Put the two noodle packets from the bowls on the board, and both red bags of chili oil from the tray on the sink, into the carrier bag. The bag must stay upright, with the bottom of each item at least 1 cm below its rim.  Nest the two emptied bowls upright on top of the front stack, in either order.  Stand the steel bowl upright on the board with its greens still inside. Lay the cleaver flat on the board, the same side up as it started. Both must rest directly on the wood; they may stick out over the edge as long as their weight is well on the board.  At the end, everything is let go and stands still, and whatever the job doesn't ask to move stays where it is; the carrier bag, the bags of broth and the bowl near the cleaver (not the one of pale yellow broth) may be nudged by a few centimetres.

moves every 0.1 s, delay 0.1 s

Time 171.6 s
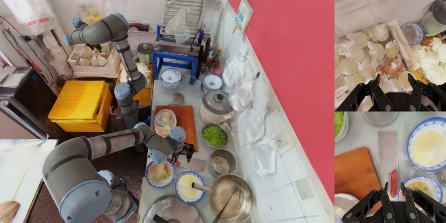C554 R511756344500600499473500404043 L339732584511596524590500457084

hold
hold
hold
hold
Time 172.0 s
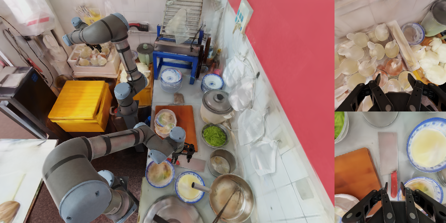C554 R511756344501600500473500404043 L339732584511596524590500457084

R500506499501500503500
R501512499501500505500
R502517498502501508500
R502515499502501507500
R503517499503501508500
R502519499503501508500
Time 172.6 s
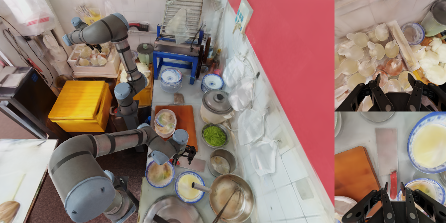C554 R511759343495600501472499404043 L339732584511596524590500457084

R503520499503501508500
R502518499502501507500
R502519499502501505500
R502520500501501503500
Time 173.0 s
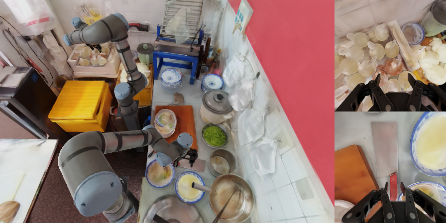C554 R512764342489599503471500404043 L339732584511596524590500457084

R501521500
R501518501
R500515500
R500512500
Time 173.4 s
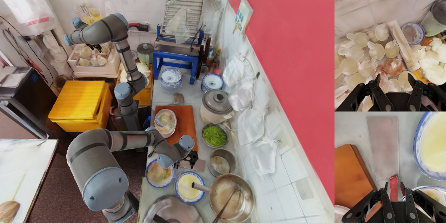C554 R512768342487599504471500404043 L339732584511596524590500457084

R500508500
R499505500
R499503501500500500460
R499501501500500500460
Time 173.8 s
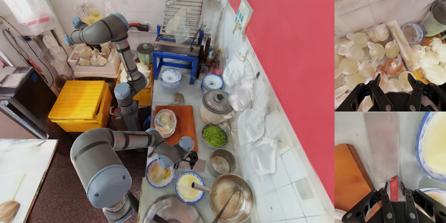C554 R512771342487599504470500404043 L339732584511596524590500457084

R500497502500504500460
R501493504500507500490
R501486505500512500472
R502479507500516500472
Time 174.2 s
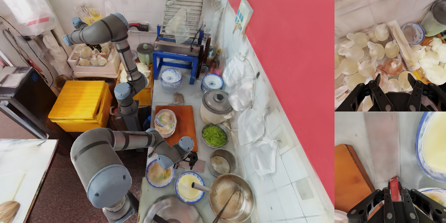C554 R512771342487599504468499405028 L339732584511596524590500457084

R503462512501513500472
R504448516501509500490
R506442528501505500490
R507439538
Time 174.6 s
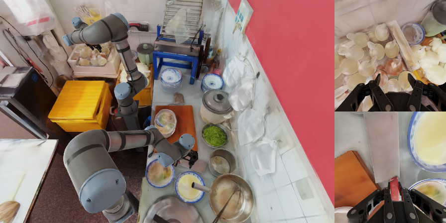C554 R513763345487599505458499409028 L339732584511596524590500457084

R508442549
R509445556
R507459545
R505472532
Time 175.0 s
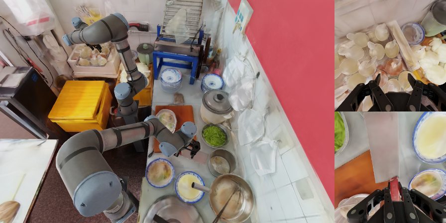C554 R515750355488599506456500410028 L339732584511596524590500457084

R503484519
R501492510
R501496505
hold
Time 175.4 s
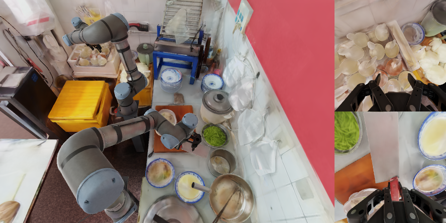C554 R516744361488599506456500410028 L339732584511596524590500457084

R500501498
R499503496
R499503496
R499503496
R500502497
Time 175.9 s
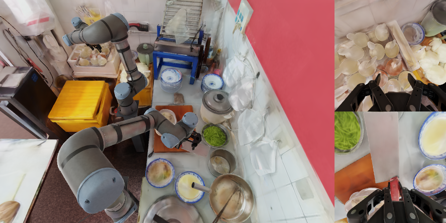C554 R516744362488599506457500410028 L339732584511596524590500457084

hold
hold
R501499502500501500490
R504498508499503500490
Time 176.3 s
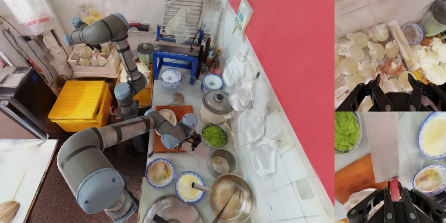C554 R516745361488599506457500410028 L339732584511596524590500457084

R508498517499507500490
R513497528499511499490
R517497540499515499490
R521497551498519499490
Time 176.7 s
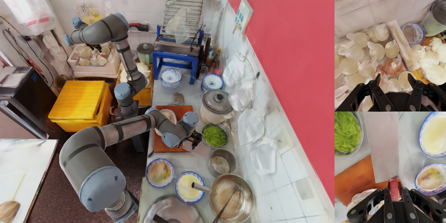C554 R517744364488599506452500412028 L339732584511596524590500457084

R524497562498523498490
R525498571498527498490
R525500580499530498490
R525502586499532499490
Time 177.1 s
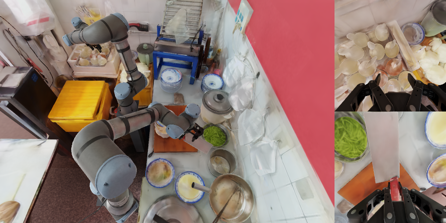C554 R523743380491599507434499425028 L339732584511596524590500457084

R523504592500533499490
R520506596500534499490
R517508598500535499490
R513509598501535500490
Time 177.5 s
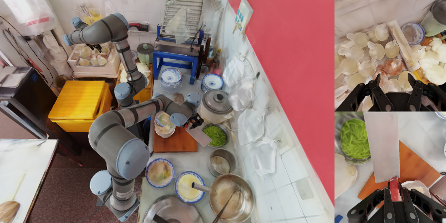C554 R528744399494599508418500443028 L339732584511596524590500457084

R510511596501534500490
R506512593502533500490
R503513588502531500490
R500514581502529500490
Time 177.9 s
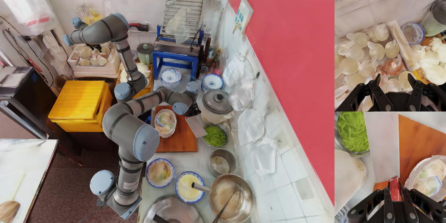C554 R531746421497599511405500468028 L339732584511596524590500457084

R498514573502525501490
R496513562502522501490
R496511551502517501490
R496508537501513501490
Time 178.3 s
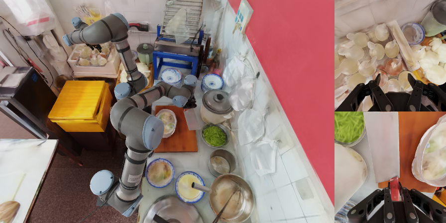C554 R531749439499599513401500490028 L339732584511596524590500457084

R497505524501508500490
R498503515500505500490
R499502509
R499502505
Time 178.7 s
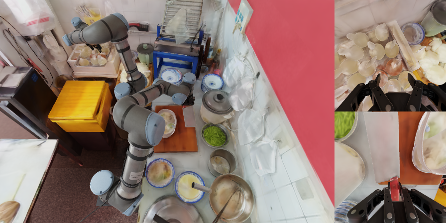C554 R531751445500599514400500498028 L339732584511596524590500457084

R499501503
R499501502
R499501502
hold
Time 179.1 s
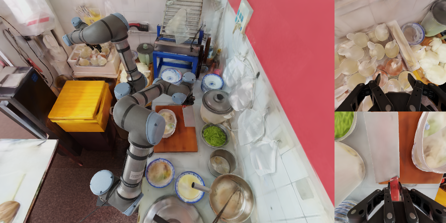C554 R531751446500599514400500499028 L339732584511596524590500457084

hold
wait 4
R500506499
R500512499
R500517499
